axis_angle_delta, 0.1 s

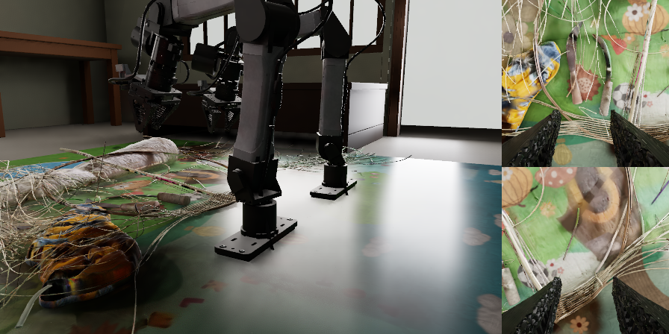R 305 -105 167, 31 -12 -94, -34 -94 1, 56. L 312 164 196, 36 3 -93, 8 -100 0, 52. Camera -342 826 277, 50 -85 -19, -86 -51 0

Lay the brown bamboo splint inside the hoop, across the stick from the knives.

done
